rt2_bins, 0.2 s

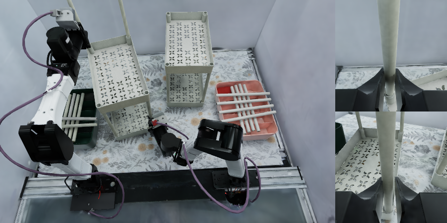R 261 51 128, 92 39 6, 39 -92 0, 15. L 522 300 380, 100 -3 -3, -3 -100 0, 14. Camera -173 -25 929, 49 0 -87, -4 -100 -2

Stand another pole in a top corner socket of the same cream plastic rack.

0 128 128 128 128 128 128 255 128 127 121 128 128 128 255
